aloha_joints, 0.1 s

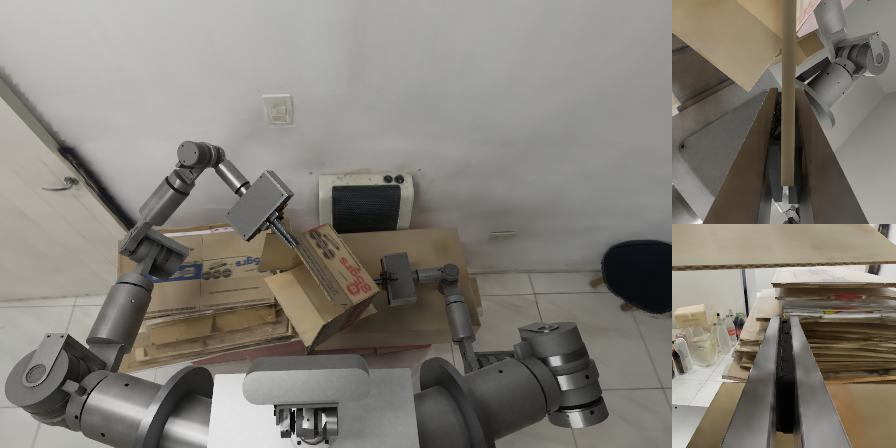R joints 108 -80 -76 -61 85 93 -99, 391 -134 170, -8 100 -3, 100 8 0, 0. L joints 11 77 -39 -67 -130 89 -89, 357 57 538, -71 -65 -26, 43 -70 57, 2. Camera -105 -32 1431, 50 -2 -87, -3 -100 0
[0.189, 1.343, -0.679, -1.168, -2.273, 1.562, -1.558, 0.02, 1.885, -1.395, -1.324, -1.069, 1.486, 1.630, -1.729, 0.00]

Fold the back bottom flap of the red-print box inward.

[0.189, 1.343, -0.679, -1.168, -2.273, 1.562, -1.558, 0.00, 1.842, -1.453, -1.397, -1.054, 1.482, 1.536, -1.785, 0.00]
